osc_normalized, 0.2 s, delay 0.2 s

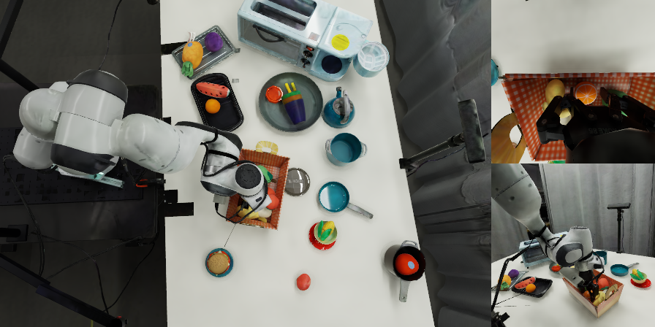R 540 -156 36, 1 3 -100, 24 97 3, 67. Camera 518 -342 1285, 1 23 -97, 100 -4 0

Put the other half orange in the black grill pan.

[0.000, 0.002, -0.001, 0.000, 0.000, 0.000, -0.51]
